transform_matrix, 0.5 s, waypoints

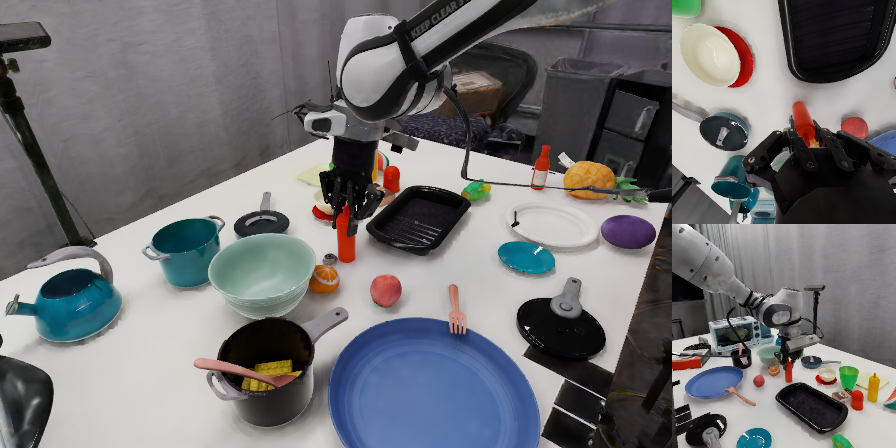R 728 94 73, 2 17 -98, -100 8 0, 33. Camera 311 588 487, 56 -63 -53, -76 -65 -3
matrix: -0.074 -0.997 0.016 0.728 -0.982 0.076 0.175 0.094 -0.175 -0.003 -0.984 0.073; gripper: 0.033

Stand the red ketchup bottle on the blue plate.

matrix: -0.076 -0.997 0.008 0.726 -0.982 0.076 0.172 0.094 -0.173 0.005 -0.985 0.074; gripper: 0.000
